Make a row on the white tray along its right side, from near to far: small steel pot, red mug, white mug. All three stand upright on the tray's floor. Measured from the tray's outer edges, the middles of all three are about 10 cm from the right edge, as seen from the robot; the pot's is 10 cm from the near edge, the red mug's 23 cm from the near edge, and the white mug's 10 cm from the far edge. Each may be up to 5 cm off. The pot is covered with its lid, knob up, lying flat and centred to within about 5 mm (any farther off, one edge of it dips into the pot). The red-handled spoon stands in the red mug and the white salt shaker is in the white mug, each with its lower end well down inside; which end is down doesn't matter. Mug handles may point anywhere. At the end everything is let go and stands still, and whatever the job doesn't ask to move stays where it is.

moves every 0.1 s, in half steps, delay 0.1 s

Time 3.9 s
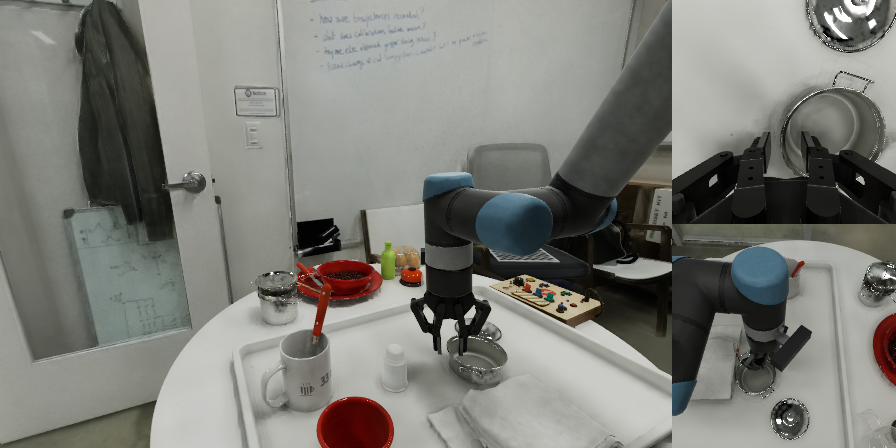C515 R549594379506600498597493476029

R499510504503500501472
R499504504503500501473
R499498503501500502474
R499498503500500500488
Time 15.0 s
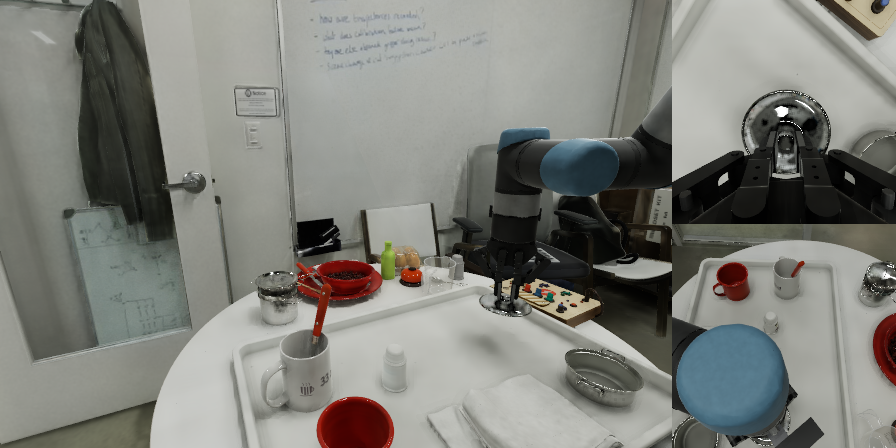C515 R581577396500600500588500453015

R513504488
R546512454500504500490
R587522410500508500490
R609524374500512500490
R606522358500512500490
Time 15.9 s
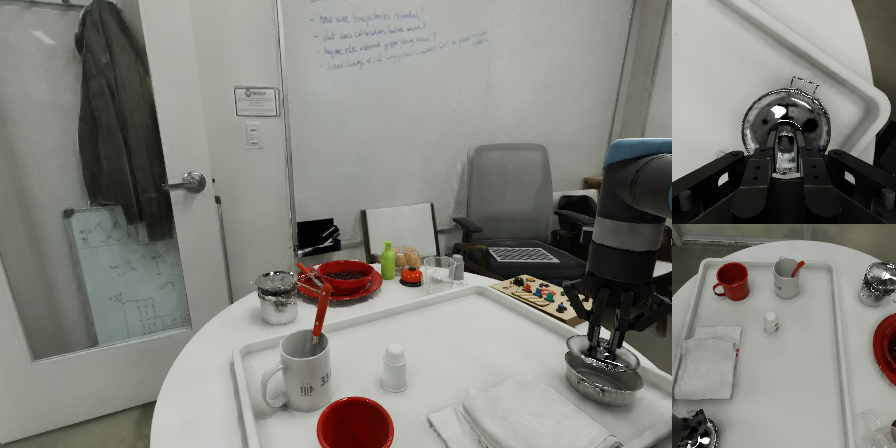C515 R605582364500600500583500444015

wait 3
R500508500
R500516500
R497522499
R497524499
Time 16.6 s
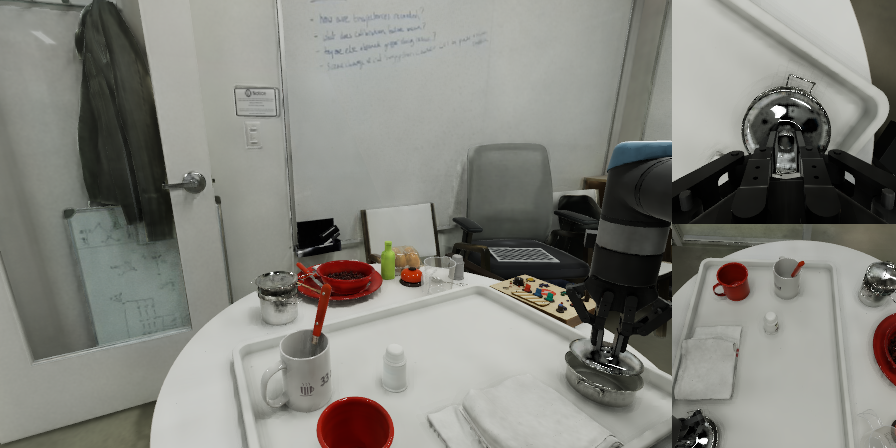C515 R605584364500600500583500444015

R497524499
R499524498
R499520498
R499516498
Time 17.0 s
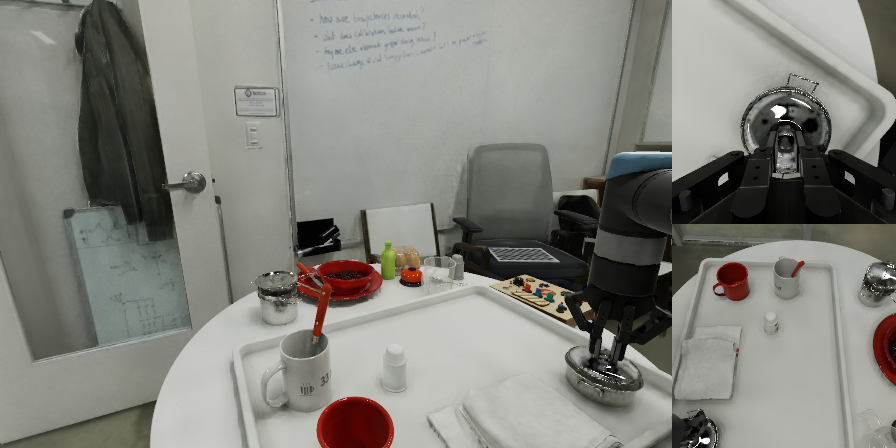C515 R605587364500600500583500444015

R499510498498500501522
R500504500498500501522
R500502500500500500522
R500502500500500500515
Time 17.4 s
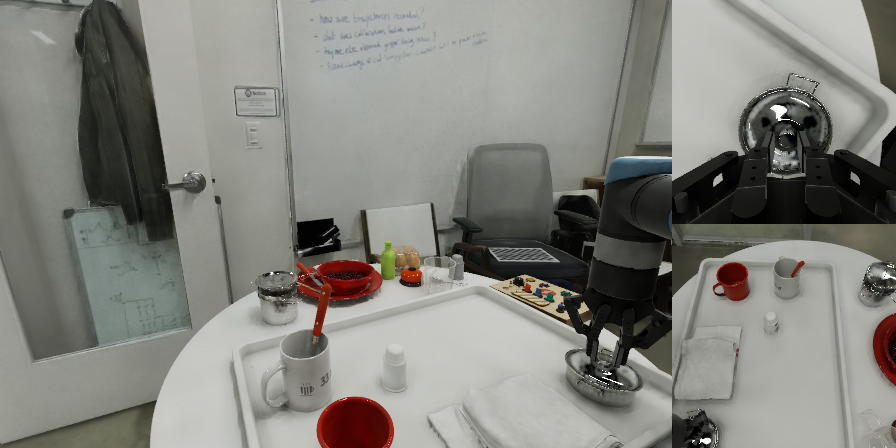C515 R605588363500600500583500444028

hold
R499500498
R495480497
R492462496500498500500
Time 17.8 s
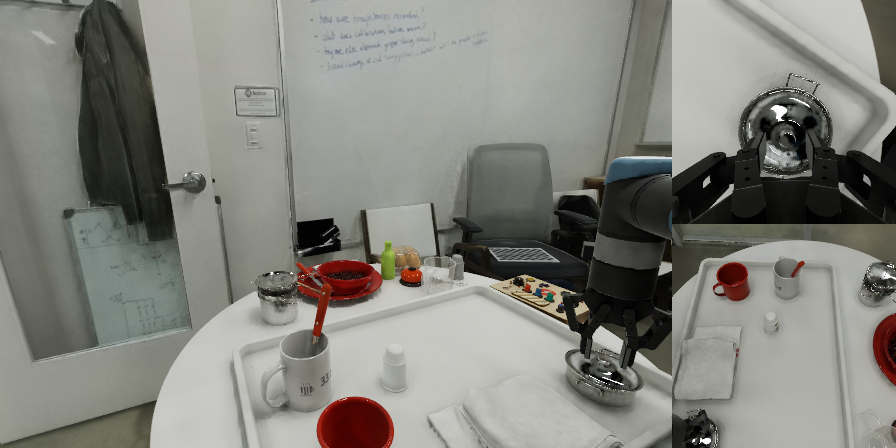C515 R605588363500600500583500444037

R467438489500490500500
R444428482500484500500
R426420477500478500500
R426422477500478500500
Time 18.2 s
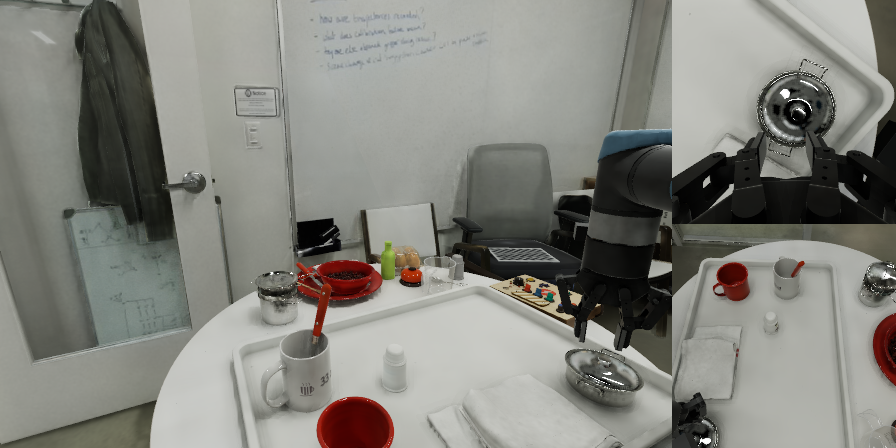C515 R599578361500600500586500450037

R437434480500480500500
R448444483500484500500
R472468492502492499500
R487484498
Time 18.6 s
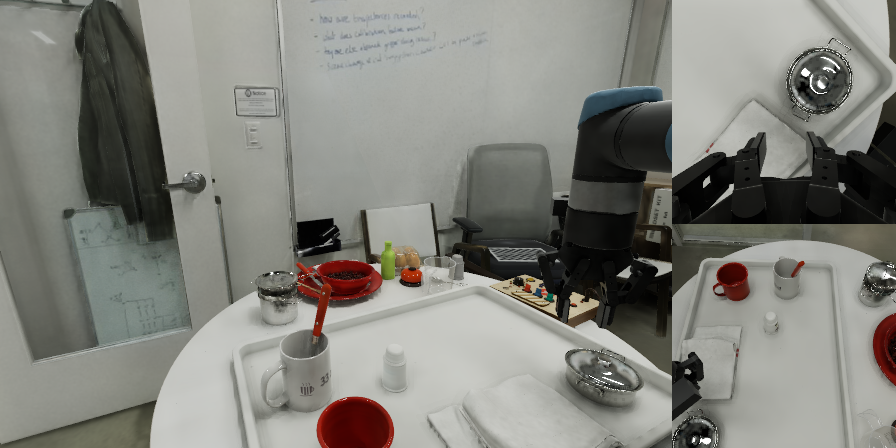C515 R588566358500600499592500460037

hold
hold
hold
R488500502500498500500
R456502507497490499500
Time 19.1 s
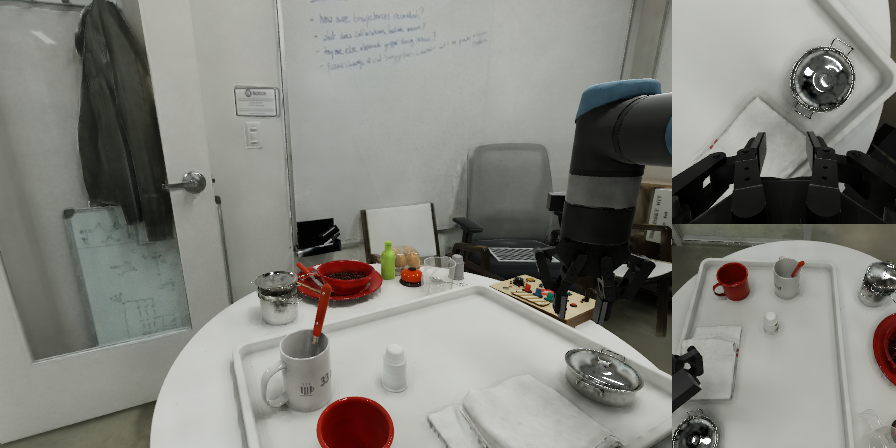C515 R587565358500600500592500460037

R411508511497480497500
R360514508496468493500
R319520498497462490500
R286524479496456489500
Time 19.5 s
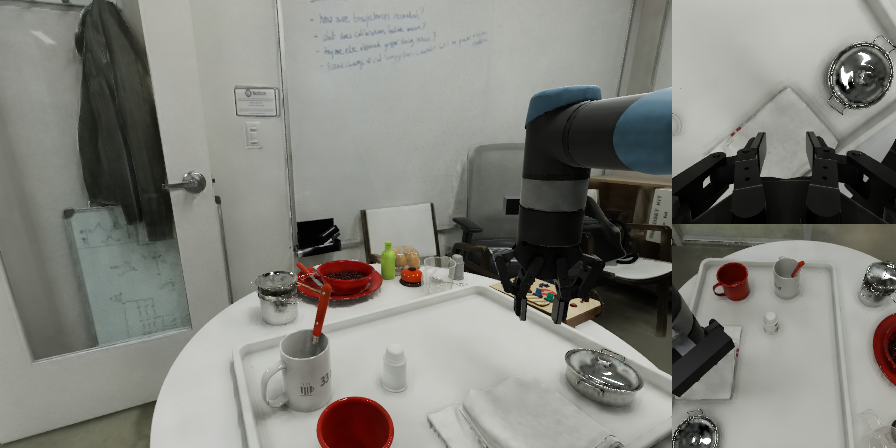C515 R569567359503600499596497474037

R267528451498454488500
R260532422498452488500
R267534399500452487500
R288536384500456487500
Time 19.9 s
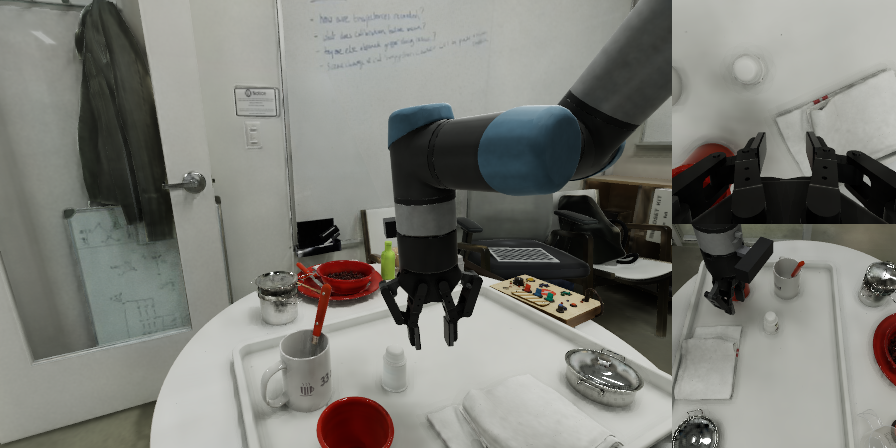C515 R527571350511599500599489503037

R321532382503462489500
R367528397502472493500
R419518429503482495500
R466510466499492498500
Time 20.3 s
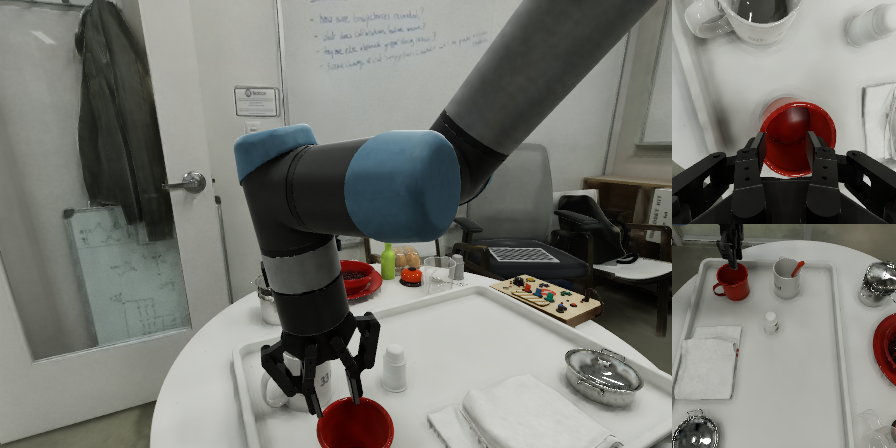C515 R496576330516599504595483525037

R493504492
R502504499
R502504499
hold
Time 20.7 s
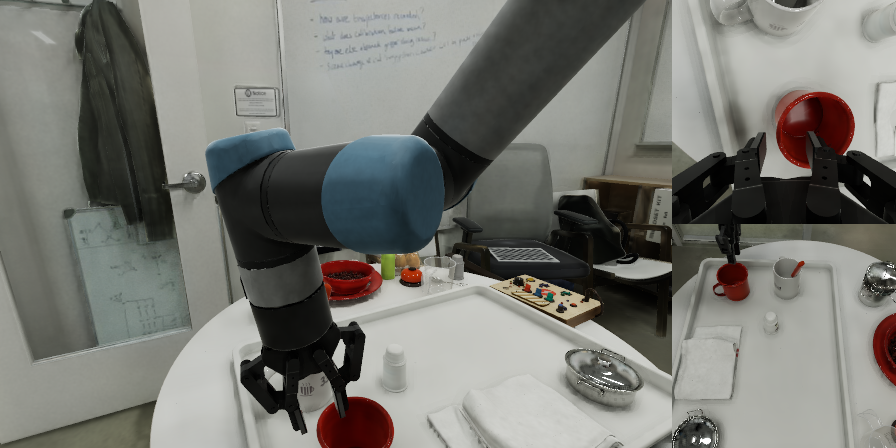C515 R493577327517599504595483527037

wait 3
R500512500
R499522498
R499528498500500500495
R500528500500500500495
R500528500500500500493
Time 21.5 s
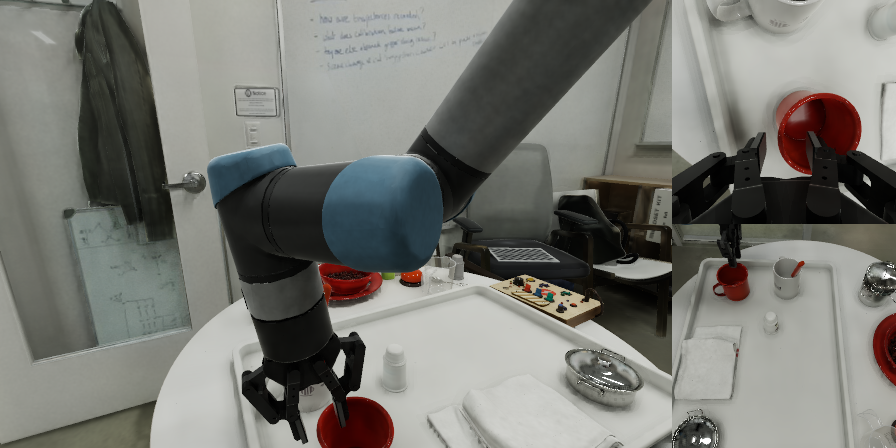C515 R493580327517599504595483527035

R501528497
R499524498
R499522498
R500514500500500500470
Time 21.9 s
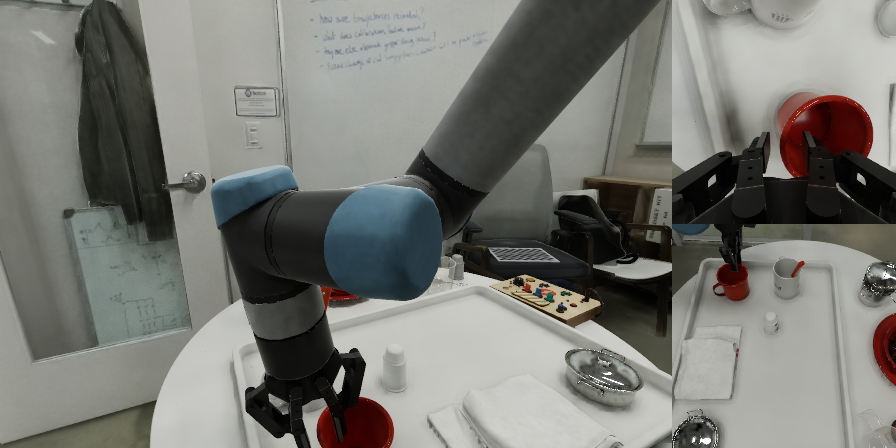C515 R493585327517599504595483527030

R500504500500500500470
R500498500500500500470
R499498498500500500485
R498498501500500500493
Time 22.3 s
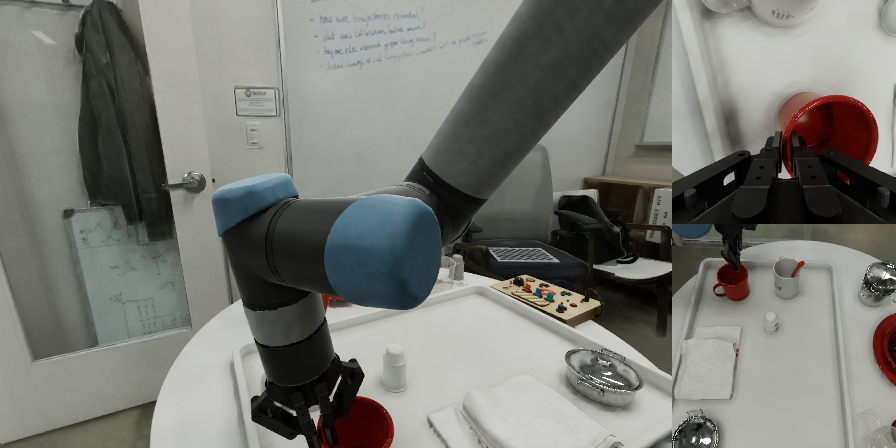C515 R494586327517598504595483527007

R498496501500500500493
R500484500500500500493
R499470498
R514442510500506500493
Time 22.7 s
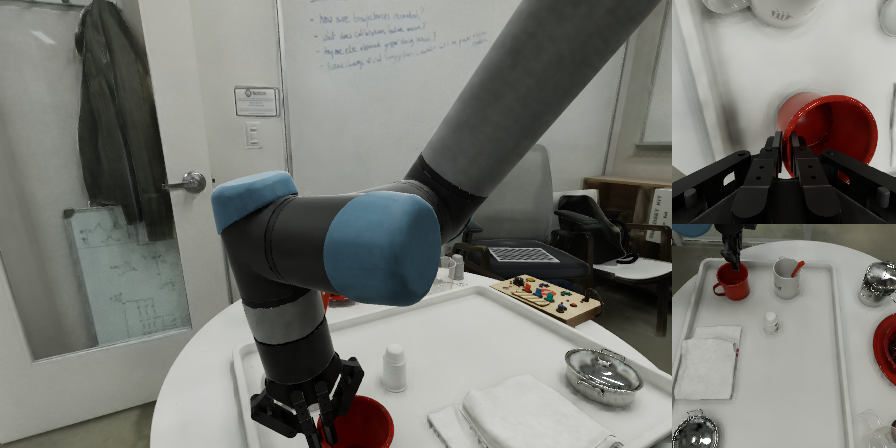C515 R494585327517598504595483527007

R526420523500510500493
R544410539503516501493
R551416543503518501493
R559422547501522502493
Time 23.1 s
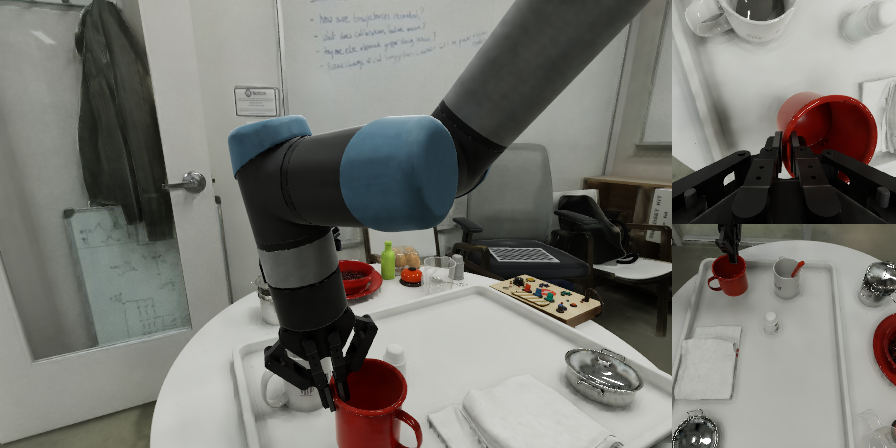C515 R499572332517598503596482521007

R561422548500522500493
R550432541500518500493
R542442533500514500493
R522466518500508500493
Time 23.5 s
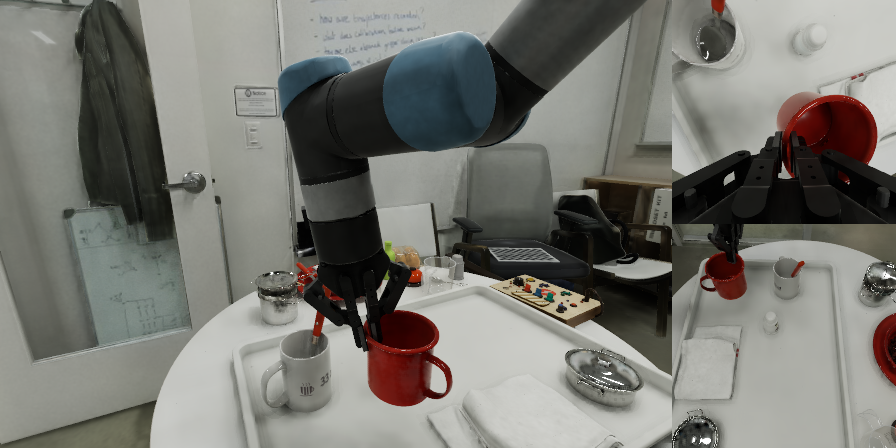C515 R509560339517598501598482509007

R509484510
hold
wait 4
R509500514500506500493
R530510549500520500493
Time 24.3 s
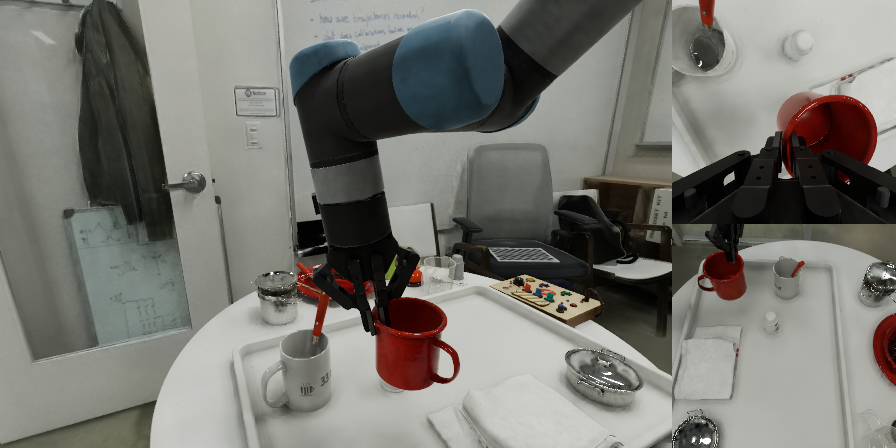C515 R511557341518598501598482506007

R566526599501542502493
R606544643501560502493
R645556670500576500493
R678564681500584500493
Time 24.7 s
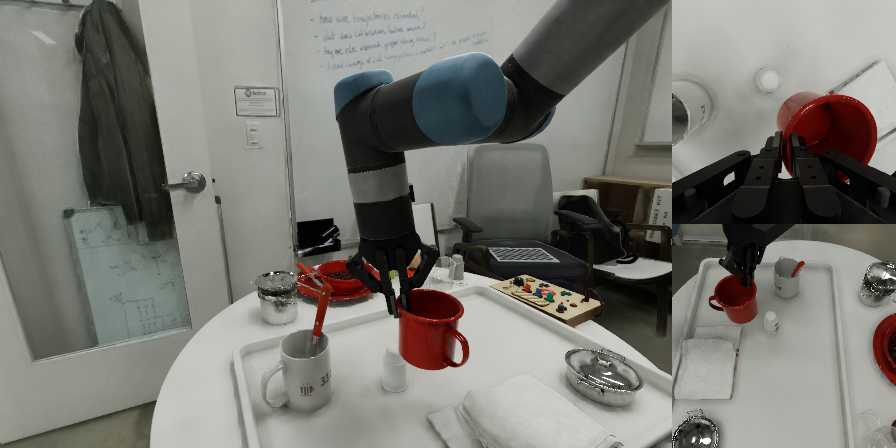C515 R525562360516599497596483479007

R706568675500590500493
R719570656500590500493
R718566629498584501493
R699560599498574501493
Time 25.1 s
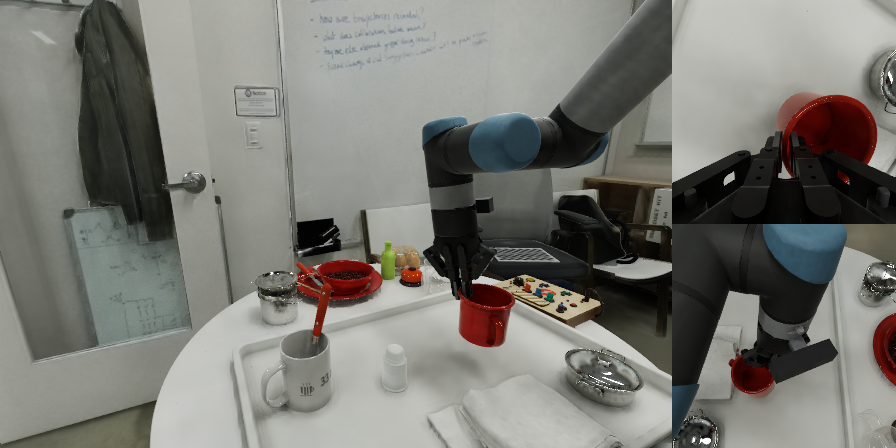C515 R562573391512599488570483431007

R661548567498556501493
R604532537500536500493
R547516515500516500493
R509506503
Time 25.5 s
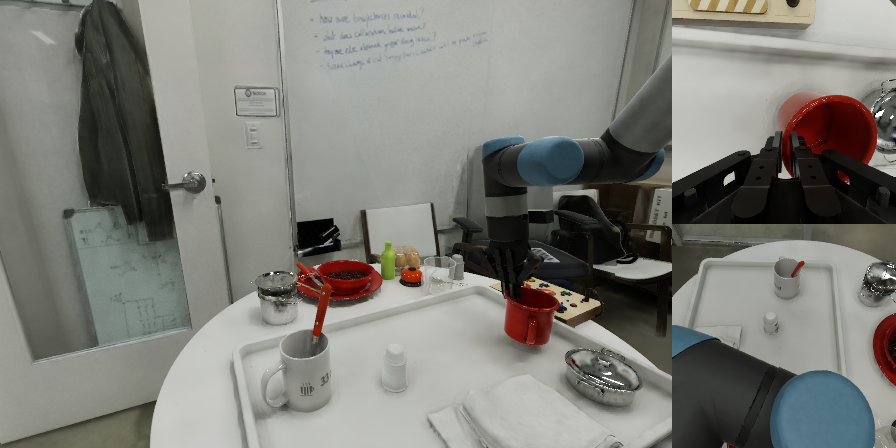C515 R588580402508599485544483412007

R499504498
R499504498
R499504498
hold
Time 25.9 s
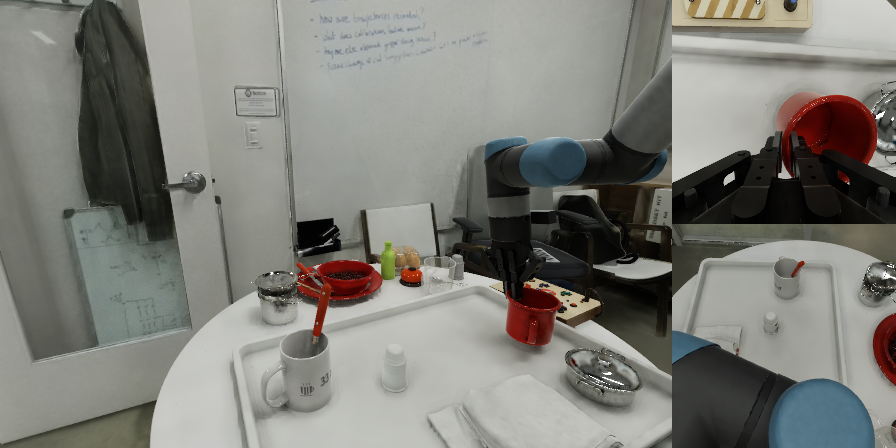C515 R589581403508599485543483411007

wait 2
R499510498
R499518498
R500522500
R500522500
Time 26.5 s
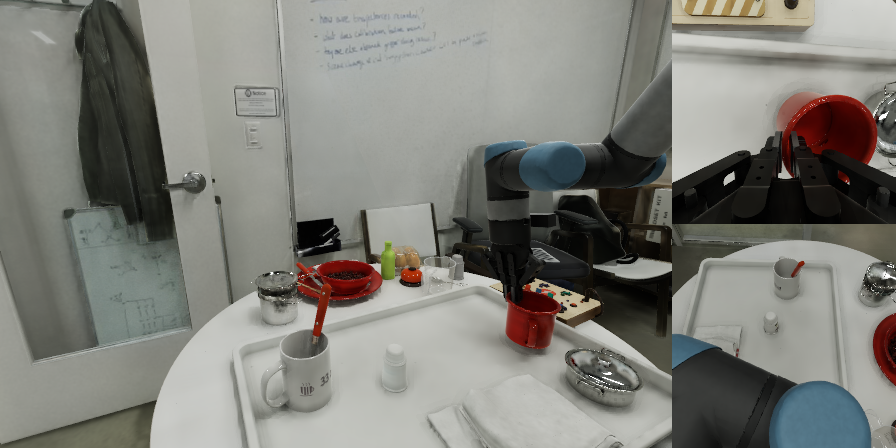C515 R589583403508598484543483411007

R500518500
R500514500
R500506500500500500530
R500502500500500500530
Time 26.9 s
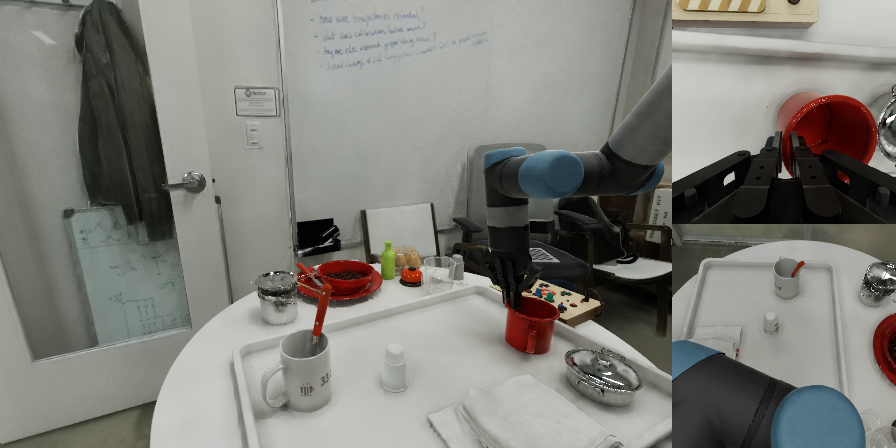C515 R589586403508598484543483411007

R500498500500500500530
R500498500500500500520
R500498500500500500508
hold
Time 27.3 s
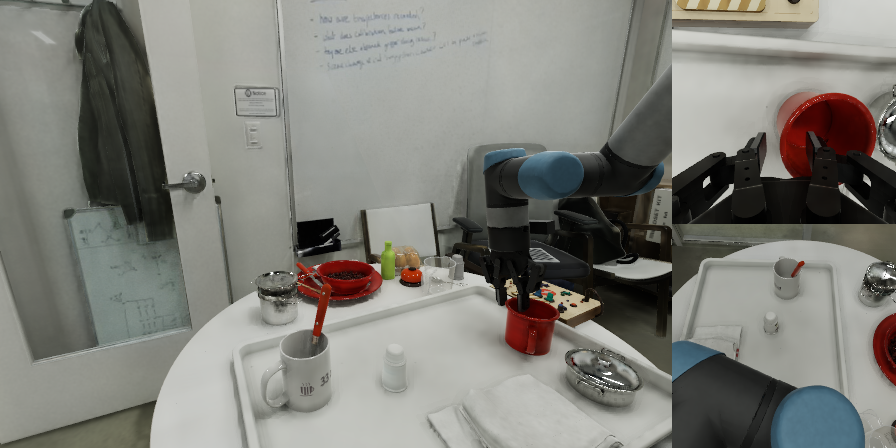C515 R589586403508598484543483411037

R500476500
R500454500
R479424494500496500500
R459412490500492500500
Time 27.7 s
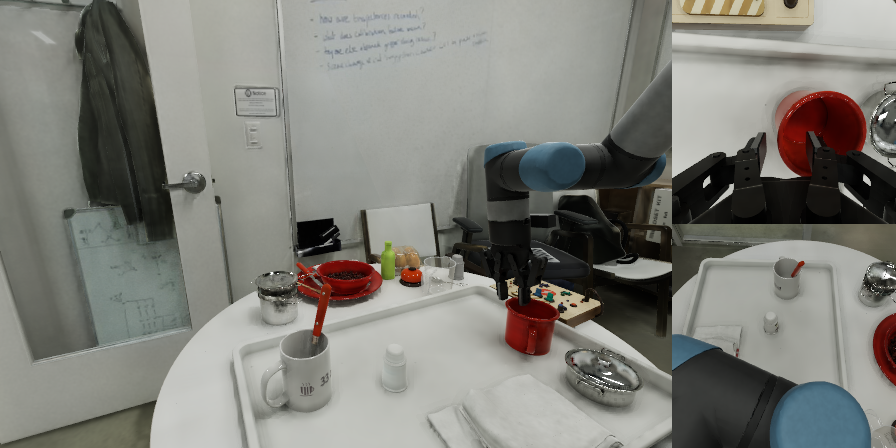C515 R588581402508598484543482412037

R434406485500488500500
R426410483502486499500
R419412481502486499500
R421412481503486501500
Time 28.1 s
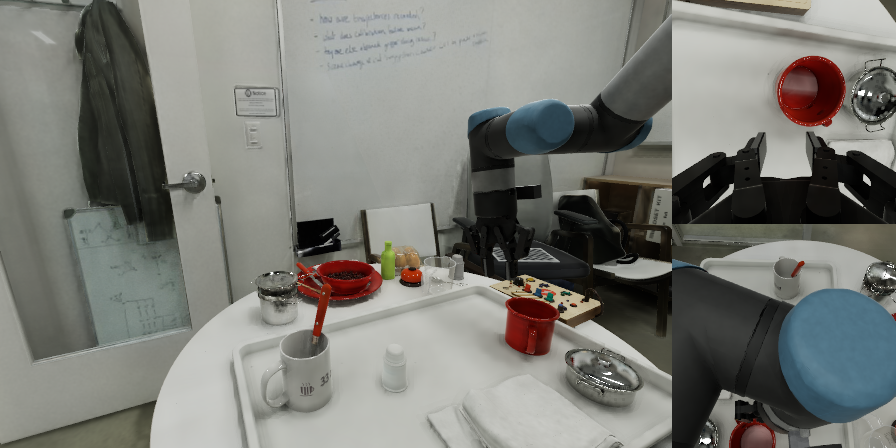C515 R577566399509598484549482415037

R421414483501486502500
R421414481500484500500
R430424484502486499500
R443436486502490499500
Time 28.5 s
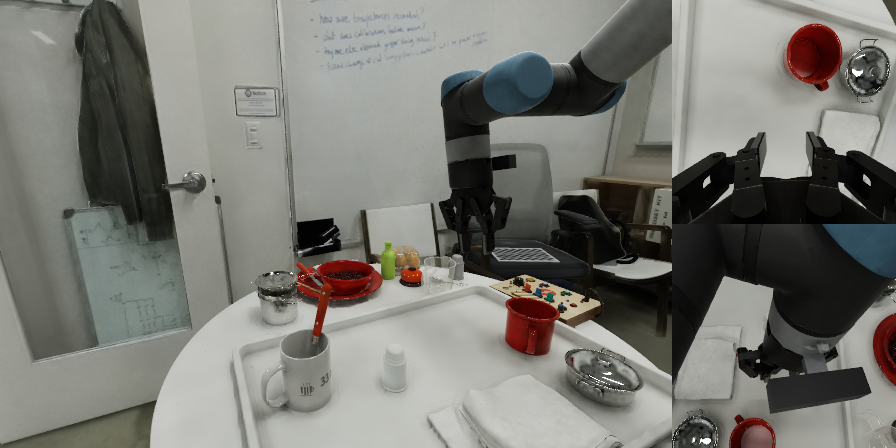C515 R563551395510598485557482420037

R469462495
R485482500
R499494503
R498496501
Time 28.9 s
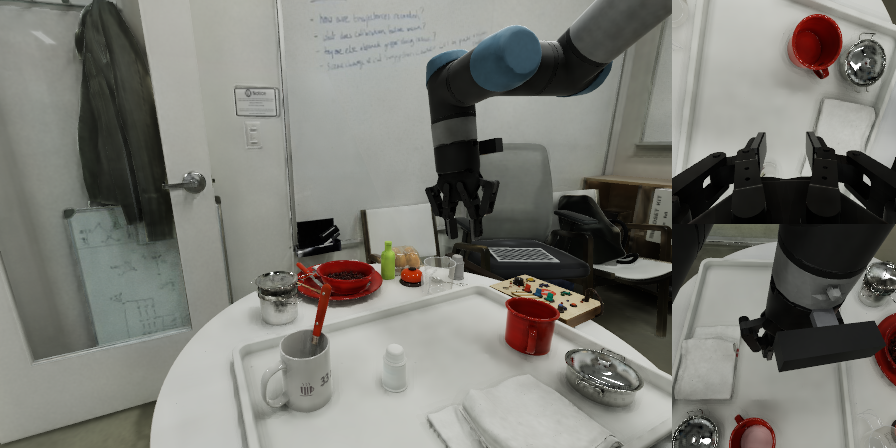C515 R558545394511598486559482422037

R498496501
R498496501
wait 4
R464504499503494501500
R369520489508482506500
R254538464514468512500
R182552428518458517500
